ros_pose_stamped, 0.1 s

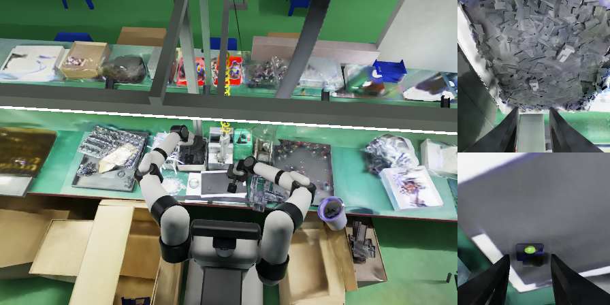R 443 -33 28, 13 -4 -99, 25 97 -1, 39. L 570 206 116, 34 -1 -94, 4 100 1, 28. Camera -199 -13 1343, 52 3 -86, 7 -100 1
right_pose: {position: {x: 0.4430, y: -0.0333, z: 0.0278}, orientation: {x: 0.123, y: 0.990, z: -0.013, w: 0.065}}
right_gripper: {position: 0.0386}
left_pose: {position: {x: 0.5704, y: 0.2063, z: 0.1159}, orientation: {x: 0.018, y: 0.985, z: 0.000, w: 0.173}}
left_gripper: {position: 0.0282}

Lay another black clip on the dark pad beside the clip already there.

right_pose: {position: {x: 0.4467, y: -0.0331, z: 0.0308}, orientation: {x: 0.119, y: 0.990, z: -0.009, w: 0.069}}
right_gripper: {position: 0.0402}
left_pose: {position: {x: 0.5703, y: 0.2059, z: 0.1160}, orientation: {x: 0.018, y: 0.985, z: -0.001, w: 0.173}}
left_gripper: {position: 0.0294}
